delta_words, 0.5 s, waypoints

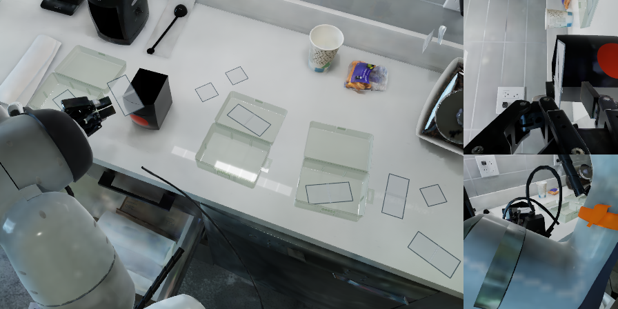R -294 843 556, 88 0 48, 1 100 -1, 31. Camera 962, 0 89 45, 100 0 0

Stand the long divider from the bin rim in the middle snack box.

R right 19 up 3 away 18 tipaway 1 ccw 1 close 1
